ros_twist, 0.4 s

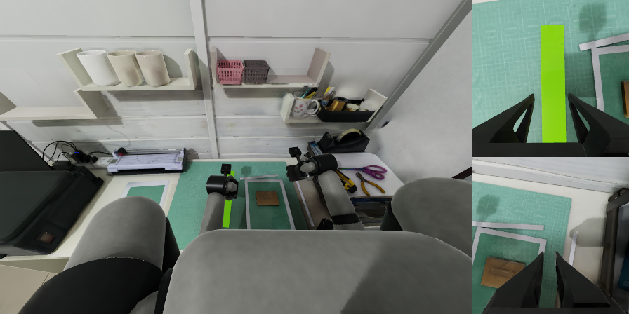R 497 -206 86, 49 9 -87, 19 -98 0, 20. L 433 99 38, 46 -3 -89, -7 -100 0, 60. Base. Camera 64 59 646, 70 -1 -72, 0 -100 1

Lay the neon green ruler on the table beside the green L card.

right_twist: {linear: {x: 0.000, y: 0.000, z: 0.000}, angular: {x: 0.00, y: 0.00, z: 0.00}}
right_gripper: {position: 0.019}
left_twist: {linear: {x: -0.003, y: -0.008, z: -0.012}, angular: {x: -0.02, y: -0.01, z: 0.00}}
left_gripper: {position: 0.061}
cmd_vel: {linear: {x: 0.000, y: 0.000}, angular: {z: 0.000}}
